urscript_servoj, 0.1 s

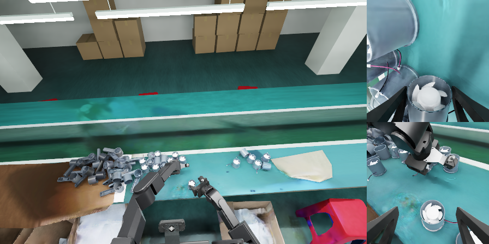R joints -9 28 23 -104 -35 9 35, 446 -119 126, 71 58 -40, 60 -79 -7, 76. L joints 62 4 -73 30 11 -34 -53, 624 28 30, 44 16 -88, -89 -7 -46, 60. Camera -75 -53 1267, 69 -1 -72, -5 -100 -3
servoj([-0.1603, 0.4801, 0.3988, -1.8104, -0.6134, 0.1557, 0.6080]) # right
rq_move(61) # right
servoj([1.0804, 0.0682, -1.2720, 0.5235, 0.1843, -0.5912, -0.9250]) # left
rq_move(103) # left

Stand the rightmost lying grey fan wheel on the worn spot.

servoj([-0.1533, 0.5211, 0.3879, -1.7694, -0.6527, 0.2396, 0.5264]) # right
rq_move(57) # right
servoj([1.0799, 0.0703, -1.2755, 0.5314, 0.1777, -0.5904, -0.9204]) # left
rq_move(101) # left
